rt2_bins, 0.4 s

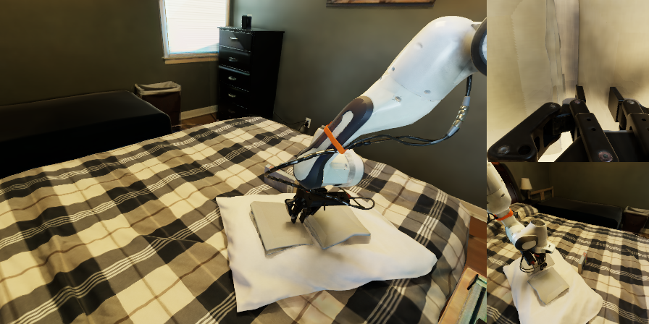R 535 -15 144, 5 11 -99, 41 90 12, 28. Camera 189 552 744, 65 -56 -51, -63 -77 6

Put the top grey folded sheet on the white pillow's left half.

0 128 128 128 128 128 128 255
